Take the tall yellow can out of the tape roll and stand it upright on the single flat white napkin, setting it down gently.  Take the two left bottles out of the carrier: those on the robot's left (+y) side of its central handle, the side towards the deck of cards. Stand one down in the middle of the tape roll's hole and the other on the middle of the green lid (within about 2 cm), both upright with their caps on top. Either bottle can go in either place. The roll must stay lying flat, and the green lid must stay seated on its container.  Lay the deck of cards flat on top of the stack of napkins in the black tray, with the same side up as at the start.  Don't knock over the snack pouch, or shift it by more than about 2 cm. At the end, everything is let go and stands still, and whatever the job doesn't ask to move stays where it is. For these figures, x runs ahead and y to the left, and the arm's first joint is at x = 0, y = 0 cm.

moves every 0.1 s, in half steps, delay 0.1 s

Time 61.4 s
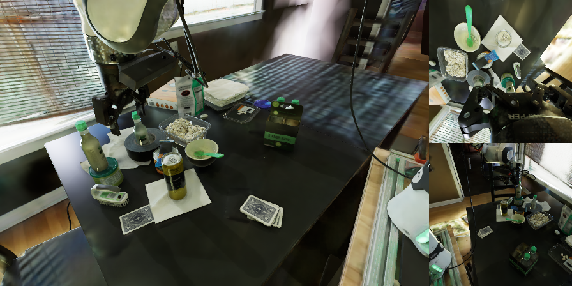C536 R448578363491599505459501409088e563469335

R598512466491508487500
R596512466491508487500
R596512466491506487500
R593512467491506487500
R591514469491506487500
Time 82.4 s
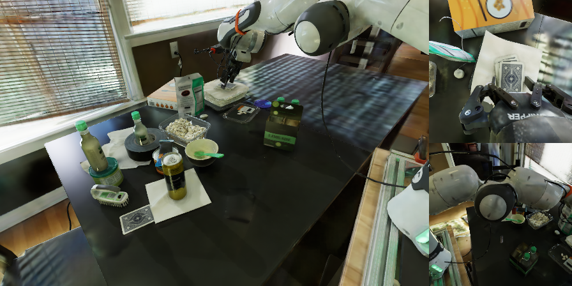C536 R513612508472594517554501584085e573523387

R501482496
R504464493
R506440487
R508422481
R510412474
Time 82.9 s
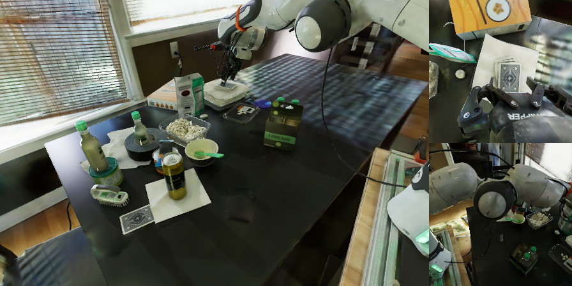C536 R513608508471594518554501584089e573520387

R512410468
R515416465
R515422463497496495500
R514448467497496495500
R512472472497496495500
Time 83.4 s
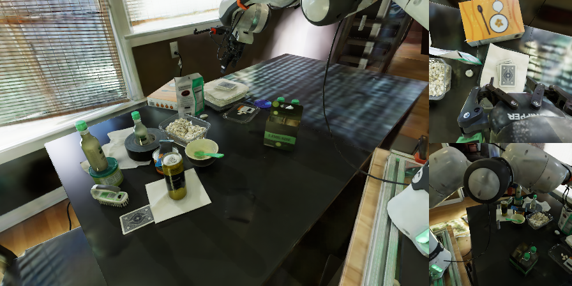C536 R514592506470594518555501584089e572507384

R511492478
R509502484
R508504488
R505500489
R502496492
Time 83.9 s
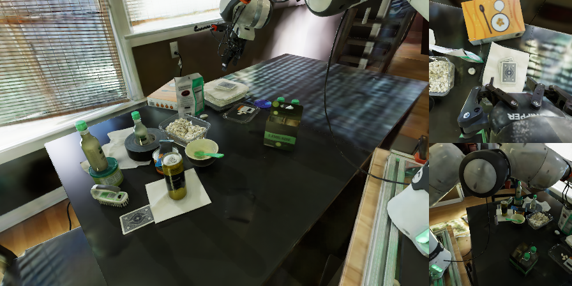C536 R515590504471594517555502584089e573503382

R501494496
R501494498
hold
hold
hold
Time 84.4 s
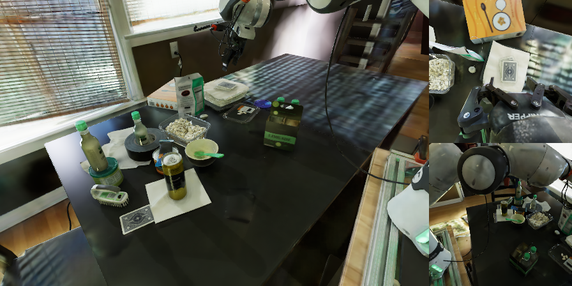C536 R515589503472595517553501584089e572502382

hold
hold
hold
hold
hold
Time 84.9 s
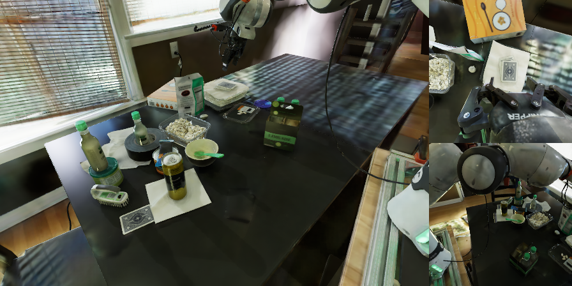C536 R516589503472595517553501585089e572502382

hold
hold
hold
hold
hold
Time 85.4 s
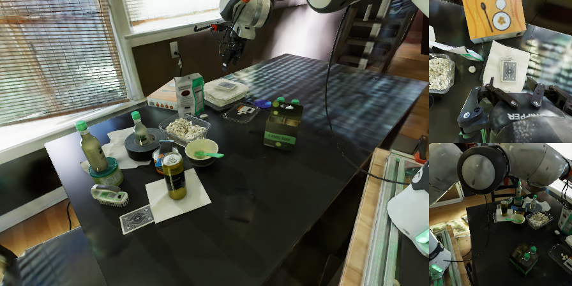C536 R516589503472595517553501585089e572502382

hold
hold
hold
hold
hold
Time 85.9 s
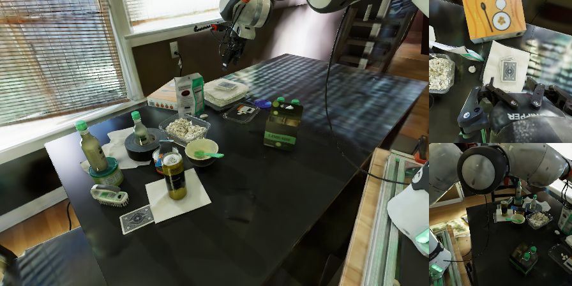C536 R516589503472595517553501585089e572502382

done
